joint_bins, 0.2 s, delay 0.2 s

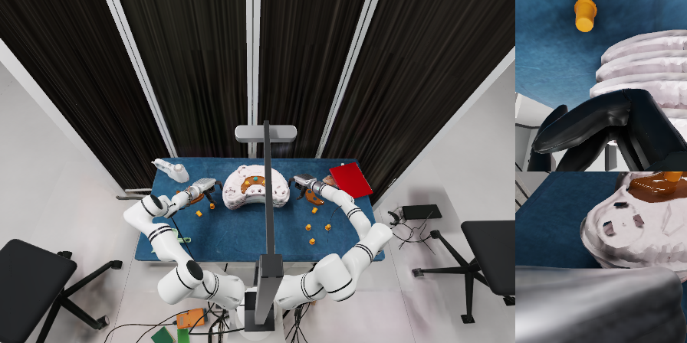R joints 35 -90 63 -62 -61 -23 -35, 502 -178 112, -28 55 -79, 90 43 -2, 73, tips -19 82 132, -29 141 144, -35 81 101, -52 80 94, -58 82 63. L joints -60 -70 10 -71 84 38 -46, 474 203 110, -21 -64 -73, 95 -31 -1, 73, tips 12 79 137, 23 138 149, 29 81 92, 42 77 76, 60 72 74. Camera -174 23 1278, 56 -1 -83, 1 -100 2

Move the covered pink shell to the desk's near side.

127 126 131 130 129 125 123 199 128 128 128 128 128 128 128 128 128 128 128 128 128 128 128 127 128 128 128 129 127 126 206 128 128 128 128 128 128 128 128 128 128 128 128 128 128 128
